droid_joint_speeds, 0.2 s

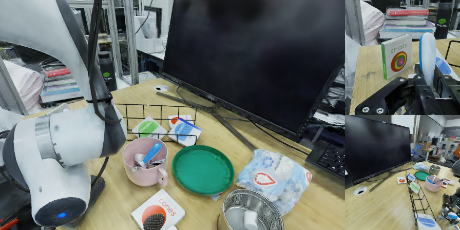R joints -4 21 4 -158 104 101 -1, 341 239 103, 25 95 -17, 97 -26 0, 18. Camera 286 -305 447, 55 62 -55, 76 -65 3

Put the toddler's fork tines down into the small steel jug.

[0.02, 0.01, -0.01, 0.01, 0.02, 0.00, 0.00, 1.00]
